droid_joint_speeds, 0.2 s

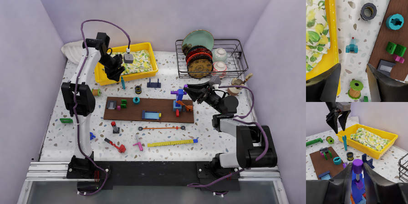R joints 2 81 23 75 -50 15, 332 -156 227, 59 79 19, 81 -59 -3, 17. L joints -8 132 131 -78 28 66, 464 191 138, 11 -49 -87, -97 -24 1, 46. Camera -159 8 966, 49 -1 -87, 0 -100 1

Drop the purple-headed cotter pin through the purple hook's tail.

[0.00, -0.01, 0.00, -0.02, 0.00, 0.00, 0.98, 0.00, 0.00, 0.00, 0.00, 0.00, 0.00, 0.46]
